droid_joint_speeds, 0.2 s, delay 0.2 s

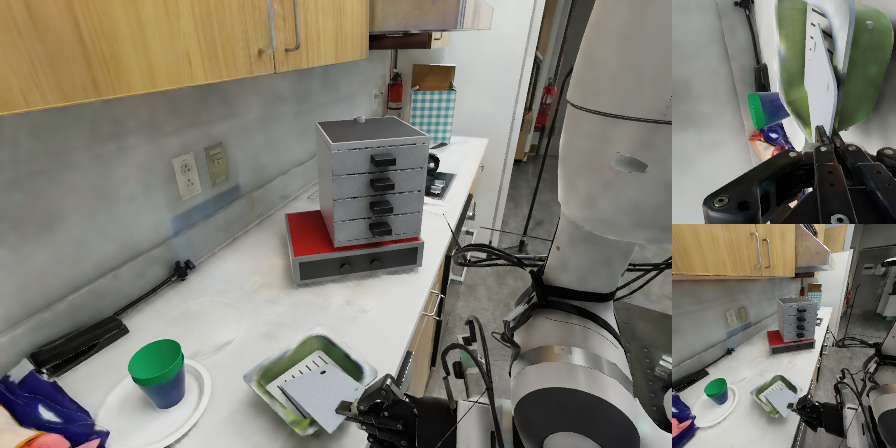R joints 50 32 -2 -151 -142 105 101, 424 260 81, 94 16 -31, -33 9 -94, 4. Camera 241 512 545, 53 -70 -47, -80 -59 -3

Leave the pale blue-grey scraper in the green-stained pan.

[0.08, -0.14, 0.08, -0.21, 0.15, -0.07, 0.02, 0.71]
